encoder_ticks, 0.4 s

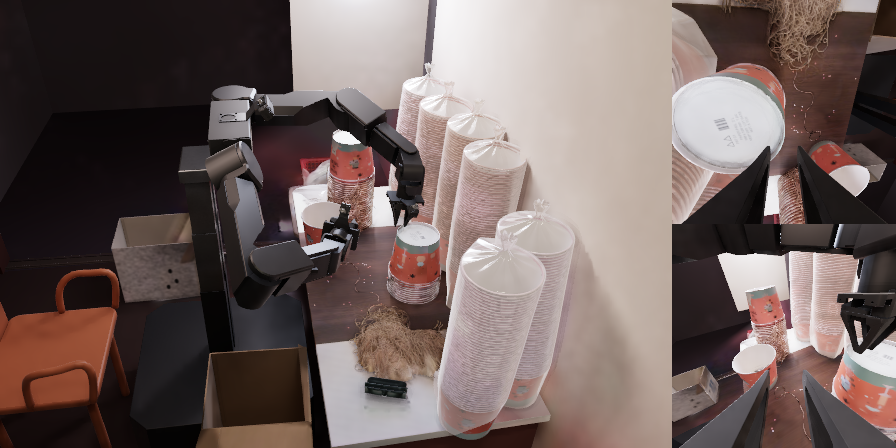R joints -26 76 57 -117 -63 27 -13, 307 -180 299, 38 92 -8, 91 -38 -14, 32. L joints 91 11 -111 48 104 -35 -74, 473 -143 253, -13 -6 -99, -99 0 13, 26. Camera 80 -1607 1277, 11 82 -56, 99 -13 0
1750,2910,2691,715,1327,2353,1901,32,3083,2171,787,2590,3232,1655,1206,26

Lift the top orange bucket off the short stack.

1752,2911,2690,716,1327,2353,1899,33,3075,2177,785,2578,3227,1650,1205,26
